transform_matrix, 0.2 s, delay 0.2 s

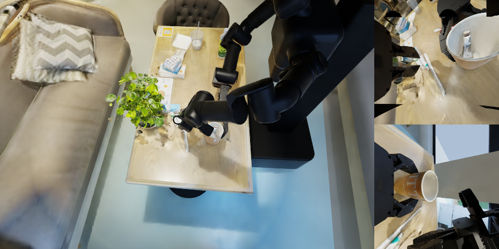R 307 344 54, 14 91 -38, 99 -16 0, 81. L 470 285 90, 23 -45 -86, 47 83 -31, 25. Camera 403 828 1114, 4 -46 -89, -100 -7 -1
right matrix: 0.057 0.988 0.145 0.307 0.376 -0.155 0.914 0.344 0.925 0.002 -0.380 0.054; gripper: 0.081
left matrix: -0.855 0.466 0.228 0.470 0.330 0.828 -0.453 0.285 -0.399 -0.312 -0.862 0.090; gripper: 0.025

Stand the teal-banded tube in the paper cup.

right matrix: 0.057 0.988 0.144 0.307 0.375 -0.155 0.914 0.345 0.925 0.002 -0.380 0.054; gripper: 0.078
left matrix: -0.664 0.710 0.235 0.474 0.543 0.674 -0.501 0.286 -0.514 -0.206 -0.833 0.070
